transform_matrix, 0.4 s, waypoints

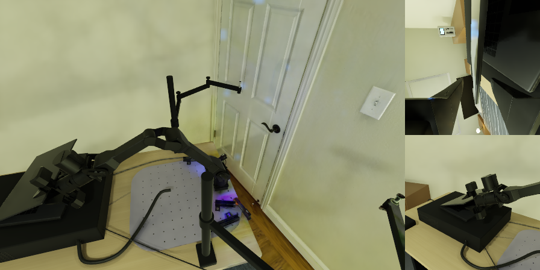R 650 80 175, 91 14 -40, -40 0 -92, 42. Camera 181 561 771, -13 -77 -63, -99 17 0
matrix: 0.123 -0.403 0.907 0.650 -0.991 0.002 0.135 0.080 -0.057 -0.915 -0.399 0.175; gripper: 0.042

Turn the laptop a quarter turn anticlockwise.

matrix: 0.126 -0.387 0.913 0.669 -0.990 0.004 0.138 0.075 -0.057 -0.922 -0.383 0.169; gripper: 0.000
